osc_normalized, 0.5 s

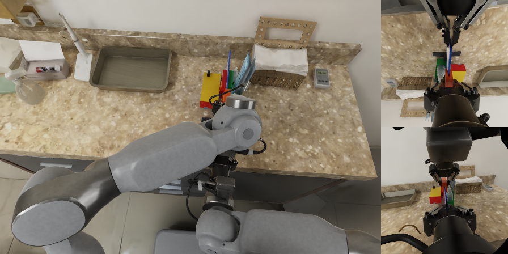R 473 -52 146, 94 -6 -34, -7 -100 -2, 4. L 575 -59 176, 64 -2 -77, 6 100 2, 20. Camera 176 24 821, 43 3 -90, 8 -100 0

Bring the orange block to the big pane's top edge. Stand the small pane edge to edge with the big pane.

[0.002, -0.003, -0.003, 0.000, 0.000, 0.000, 1.00, 0.001, 0.003, -0.070, 0.000, 0.000, 0.000, 1.00]
